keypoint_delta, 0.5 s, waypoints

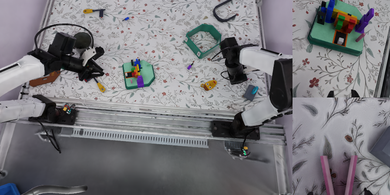R 432 829 372, 50 86 6, 11 0 -99, 55. L -191 754 358, 73 68 6, 33 -29 -90, 18. Camera 854, 0 95 31, 100 -1 0

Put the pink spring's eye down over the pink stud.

R498499500500500504501501495 L500500500499501504502498496
